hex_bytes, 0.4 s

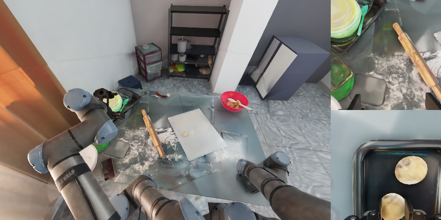R 580 975 277, 0 100 0, 31 0 -95, 33. L -279 565 458, 1 88 47, 100 1 -4, 87. Camera 992, 0 74 67, 100 0 0

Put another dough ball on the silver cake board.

7EB7E26958008008009D1800800800800800800005
